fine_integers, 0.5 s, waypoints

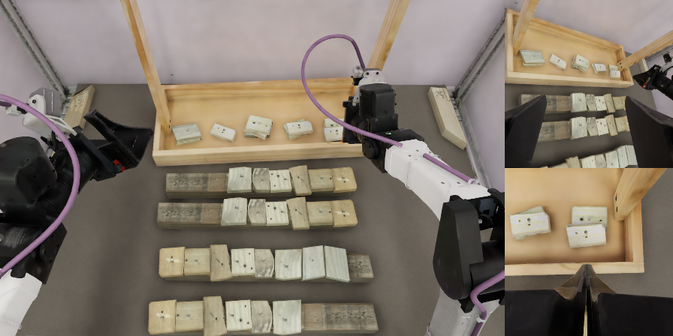R 535 -217 129, 80 3 -59, 3 -100 -1, 0. L 355 225 336, 93 -30 -20, -13 -81 57, 88. Camera -20 6 875, 51 1 -86, 1 -100 -1
53529,-21673,12923,-27829,-388,-14059,0,35507,22544,33566,20464,3297,15114,8780

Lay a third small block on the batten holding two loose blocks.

55516,-20266,11039,-28233,-592,-13654,4982,35507,22542,33591,20458,3292,15121,8780
